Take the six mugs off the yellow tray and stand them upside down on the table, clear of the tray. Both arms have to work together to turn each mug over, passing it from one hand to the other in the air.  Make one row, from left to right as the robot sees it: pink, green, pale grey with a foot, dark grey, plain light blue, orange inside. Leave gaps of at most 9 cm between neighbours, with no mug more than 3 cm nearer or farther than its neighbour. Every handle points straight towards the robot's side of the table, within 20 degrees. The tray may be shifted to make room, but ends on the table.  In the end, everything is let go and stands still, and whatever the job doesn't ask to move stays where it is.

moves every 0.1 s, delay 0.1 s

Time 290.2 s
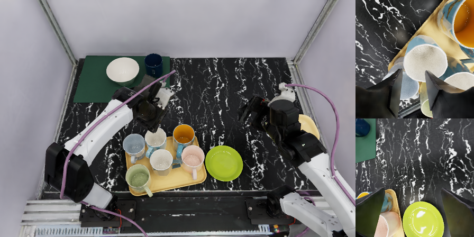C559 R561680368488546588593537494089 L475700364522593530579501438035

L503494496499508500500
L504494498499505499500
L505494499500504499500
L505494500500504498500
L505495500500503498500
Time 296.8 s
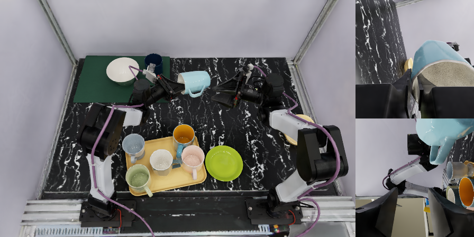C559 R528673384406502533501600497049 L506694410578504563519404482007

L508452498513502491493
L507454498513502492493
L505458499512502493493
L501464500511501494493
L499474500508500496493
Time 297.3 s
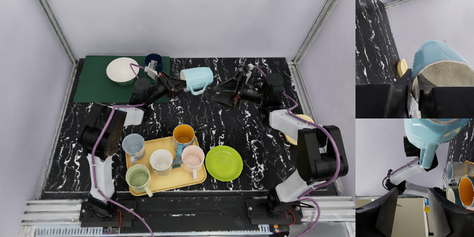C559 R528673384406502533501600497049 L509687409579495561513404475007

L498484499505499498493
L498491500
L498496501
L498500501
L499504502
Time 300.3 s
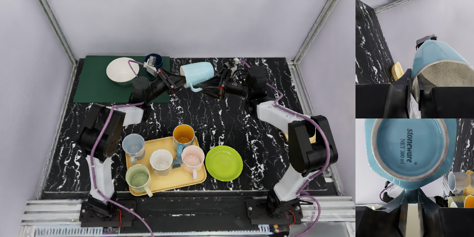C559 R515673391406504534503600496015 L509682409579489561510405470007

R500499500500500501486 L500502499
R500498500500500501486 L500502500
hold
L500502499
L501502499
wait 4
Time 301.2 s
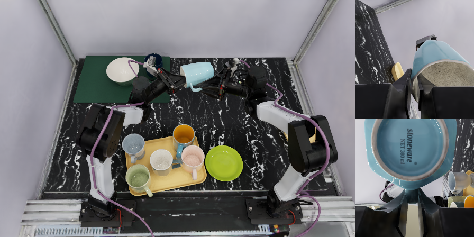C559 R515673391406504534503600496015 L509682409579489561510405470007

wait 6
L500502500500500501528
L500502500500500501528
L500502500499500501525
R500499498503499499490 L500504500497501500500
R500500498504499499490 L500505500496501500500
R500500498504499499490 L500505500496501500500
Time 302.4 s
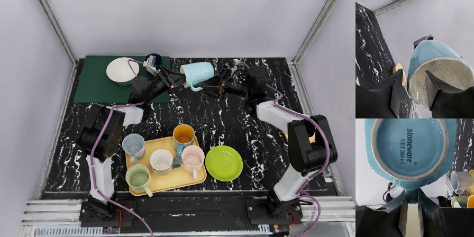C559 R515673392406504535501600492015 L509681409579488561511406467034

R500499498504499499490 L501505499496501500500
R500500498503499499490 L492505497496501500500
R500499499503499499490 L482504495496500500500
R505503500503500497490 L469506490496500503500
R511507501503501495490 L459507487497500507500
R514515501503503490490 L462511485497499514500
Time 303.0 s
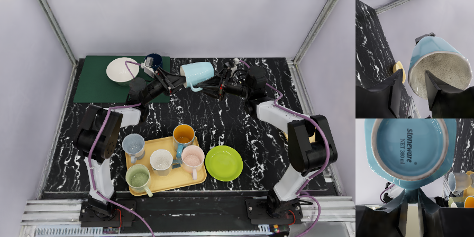C559 R515673392406504535503600496015 L504681407579490561512406469034

R515521499503505486490 L473517483497499521500
R518527498503507480490 L486525479495500527500
R519529496505509475490 L491534478493500531500
R522529494507510470490 L493542478491499535500
R524530493507510466490 L495546478490498537500
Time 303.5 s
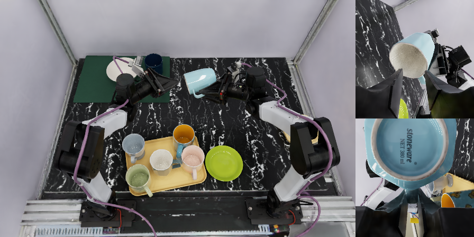C559 R519684392411521540523597498015 L495680401577507563533411470034

R527532493507509462490 L499543476490498539500
R528532492506508460490 L500536475492498540500
R528529492506506459490 L498531472493498542500
R530523494507505459490 L495529470493499543500
R532517496507504460490 L491529466493500545500
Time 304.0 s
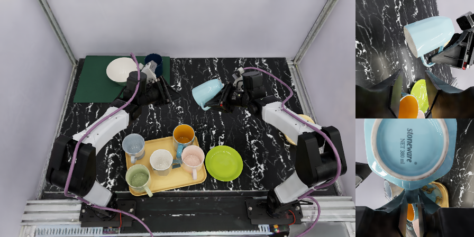C559 R528701389432555549563578499015 L498688391566543561567430477034

R535514498507504460490 L487530463492500546500
R536513498507504460490 L482530459493500546500
R538513497506503460490 L479529458493500546500
R538513497505503461490 L476528463494500544500
R538513499504504462490 L475526468494500541500
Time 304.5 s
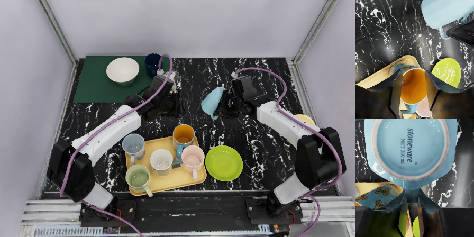C559 R538712386465578552592540503015 L500693375542572555591465475034

R534515502504504466490 L477525478495499536500
R531520504503505470490 L478526483495499532500
R525523505502505478490 L481521490496498523500
R521524503501505484490 L484515496497498516500
R516517502501505490490 L488510501498498511500
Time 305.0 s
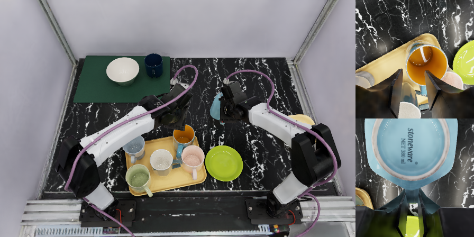C559 R546720385491583555600507506015 L497698366519584551596494474034

R512510502501505494490 L492508502499499508500
R508504503501504496490 L495507503499499507500
R507501503502504497490 L495508503499499506500
R507502502501504497490 L496508502499499505500
R507502501501504497490 L497505501499499504500
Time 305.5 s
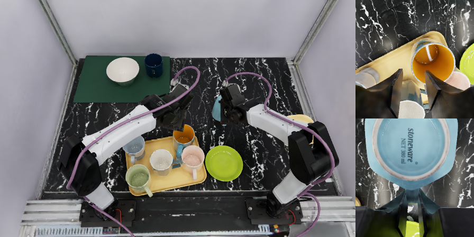C559 R548723385495583556600502505015 L495699366513585550597499475034

R506502500500504497490 L498502500
R505503499500503498490
R503503499
R501502498
hold
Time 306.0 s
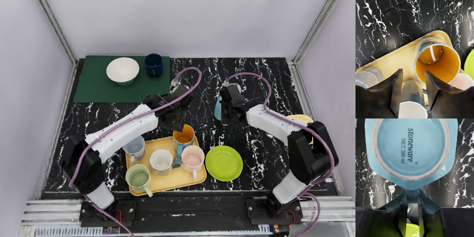C559 R549723386499582557600499503015 L494700367510586550597502476034

hold
hold
hold
hold
R500506500 L502508501
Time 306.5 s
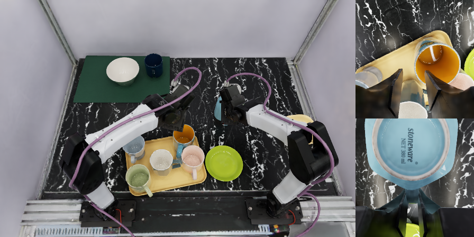C559 R549723386499582557600499502015 L494700367510586550597502476034

R500511500 L502517502
R500517500 L503529502500500499500
R499520501 L502541501
R498517503 L501544500
R497513505 L502540501
R498511502 L504531503
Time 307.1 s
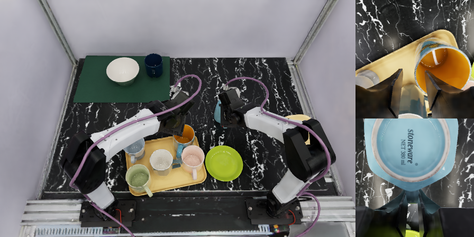C559 R549729386500582557600499501015 L494710366509587549597503476034

R499509498 L504525503501500497500
R501508496 L504518502501500497494
R501508495497499500490 L502513501500500498494
R501508495497499500490 L501510499
R501508495497499500490 L501509499
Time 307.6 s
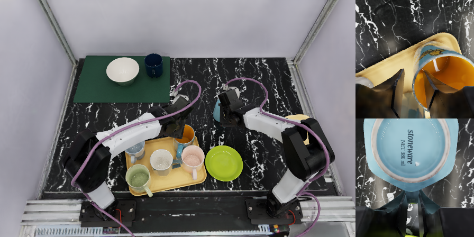C559 R549729387499581559600500501015 L495715367511586550597502476029

R501508495497499500490 L500509498
R501508494496499500490 L500509498
R501507494496499500534 L499509497
R501507494496499500534 L500507497
R501507494496499499531 L501504498
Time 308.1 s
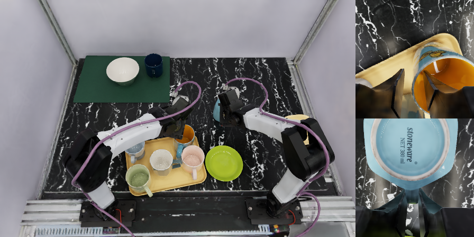C559 R549730387499581559600500501031 L495717367511586550597502476029

R501502496 L502501499
R501498498
R502497499
R501497499
R501490496 L499500499500500500471
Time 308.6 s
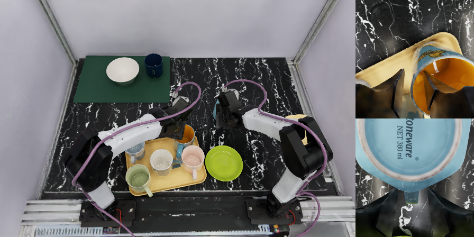C559 R549732385499583556600500502047 L495718367512586549597501475029

R500483493 L499500500500500500471
R500471487 L499500500500500500482
R498458484503501501500 L500500499500500500494
R496450481504501505500 L501500499500501500493
R495447481504501507500 L500500499500500500493
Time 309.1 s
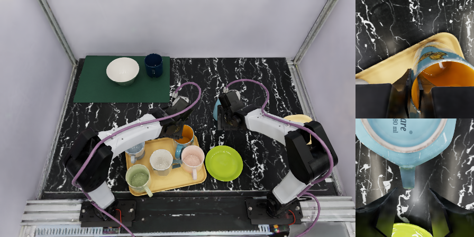C559 R550727381499584554600499503047 L495718367511586550597502475007

R492452486503501514500 L500494499
R488457490502501521500 L500489500
R483462495501500528500 L500477500
R482465498501500532500 L499464500
R480466501501499535500 L498455508501498496493
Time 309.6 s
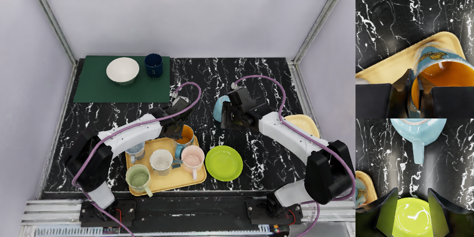C559 R548713375485582555598517502047 L494718366510587548597503475007

R476467502501498538500 L500447519505496490493
R474467504502496540500 L502450529508494484493
R473465506502496542500 L501454536509491481493
R473461508503494543500 L506454540511490476493
R473457510504494544500 L514453544514490472493
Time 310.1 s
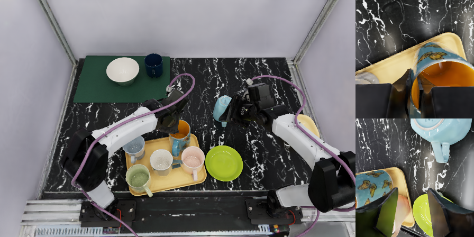C559 R544706376454572553583555497047 L490713369510588546598499481007

R475452510505492544500 L524451548516489465493
R477450510505491544500 L529451550517488461493
R482448508504489543500 L534451550516487456493
R486448507502488543500 L537449551515486453493
R491449504500486540500 L540443551515486450493
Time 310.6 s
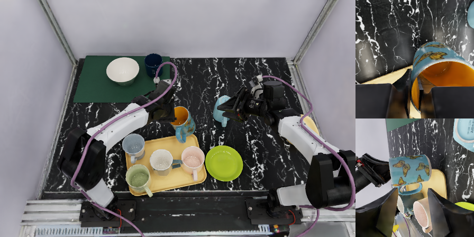C559 R539694381425542551548588498047 L493710381526580554596472496007

R495448501500485537500 L542438553515487448493
R498450498501485531500 L541435553515487447493
R501453495501485526500 L538435552514488447493
R502461493502487520500 L535434548514489447493
R503468492502488515500 L532429545514490446493
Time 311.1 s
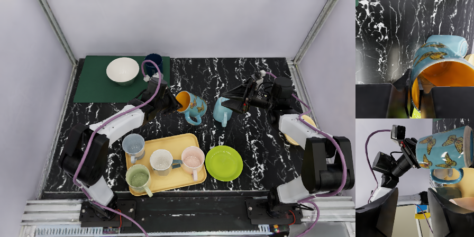C559 R538680384410512541511599495047 L501706394545561565574434511007

R502477492502491510500 L533425538515492446493
R501485493502494506500 L533419533516494446493
R500491495503496503500 L534418523516497449493
R500495497503497501500 L534418516516500452493
R500498498502498501500 L531421508517501458493
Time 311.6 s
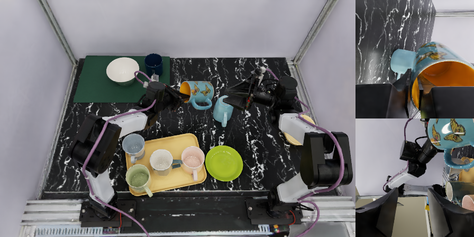C559 R539673382406502535500600495047 L508704403557538573537409519007

L528424503517502462493
L522428500517503470493
L516431501517503476493
L509434503517502481493
L506438504516501484493
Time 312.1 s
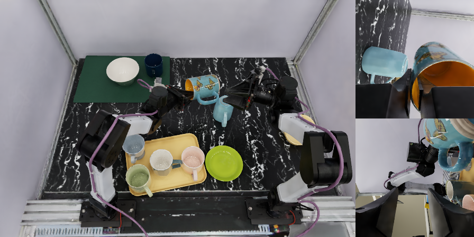C559 R539673382406500533499600497047 L515699404564523574514403518007

L505442504516501486493
L505444503515501487493
L504446503515501487493
L504449503514501489493
L503454503514500491493
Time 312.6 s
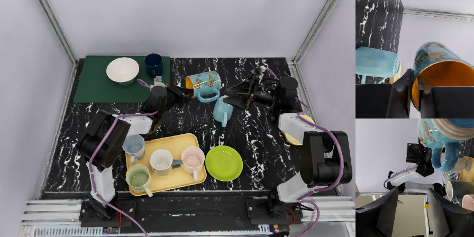C559 R539673382406500533499600497047 L516695404565517574509402515007

L502460503512500493493
L501465503510500494493
L500473502508500496493
L500481500505500497493
L500491499
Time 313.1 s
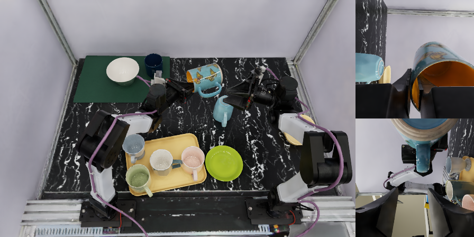C559 R539673382406500533499600497047 L517686405566505575502400505007

L499501500
L499507501
L499509501498499502493
L500509501
L500509501
L499509501
L499508501
L499509501
L499508501
L499508501
